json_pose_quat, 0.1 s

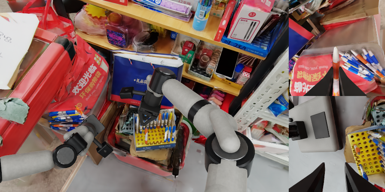R 449 -94 165, -40 26 -88, 88 -16 -45, 29. L 448 102 109, 55 6 -83, -58 74 -33, 8. Camera 101 -82 970, 49 -1 -87, 1 -100 2
{"right": {"position": [0.449, -0.094, 0.165], "rotation": [0.236, -0.758, -0.604, 0.078], "gripper": 0.029}, "left": {"position": [0.448, 0.102, 0.109], "rotation": [0.281, -0.351, 0.890, -0.076], "gripper": 0.008}}

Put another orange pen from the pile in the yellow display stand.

{"right": {"position": [0.442, -0.089, 0.197], "rotation": [0.284, -0.791, -0.538, 0.059], "gripper": 0.030}, "left": {"position": [0.433, 0.086, 0.113], "rotation": [0.332, -0.210, 0.914, -0.107], "gripper": 0.002}}
